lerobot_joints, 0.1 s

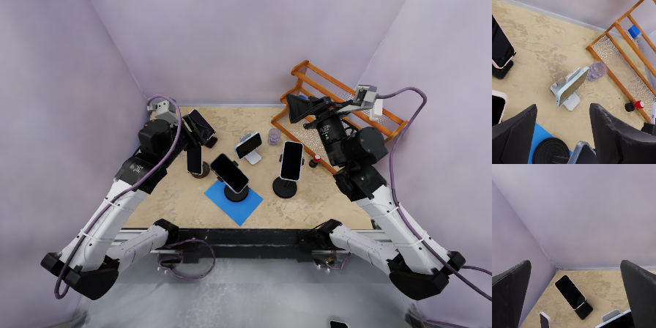R joints 34 53 63 10 15 23, 294 -141 491, 90 30 32, 42 -78 -46, 89. L joints -26 55 62 -24 -8 -33, 303 164 334, 91 -28 -30, -11 -87 48, 52. Camera -108 12 855, 48 0 -88, 0 -100 1
{"right_j1.pos": 34.3, "right_j2.pos": 53.1, "right_j3.pos": 62.7, "right_j4.pos": 10.3, "right_j5.pos": 15.1, "right_j6.pos": 23.5, "right_grip.pos": 100, "left_j1.pos": -25.7, "left_j2.pos": 55.2, "left_j3.pos": 62.5, "left_j4.pos": -24.5, "left_j5.pos": -8.1, "left_j6.pos": -33.3, "left_grip.pos": 58}

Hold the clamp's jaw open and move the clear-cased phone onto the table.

{"right_j1.pos": 38.2, "right_j2.pos": 50.9, "right_j3.pos": 61.2, "right_j4.pos": 4.6, "right_j5.pos": 13.6, "right_j6.pos": 18.4, "right_grip.pos": 100, "left_j1.pos": -30.4, "left_j2.pos": 49.2, "left_j3.pos": 58.1, "left_j4.pos": -22.1, "left_j5.pos": -12.6, "left_j6.pos": -25.1, "left_grip.pos": 58}
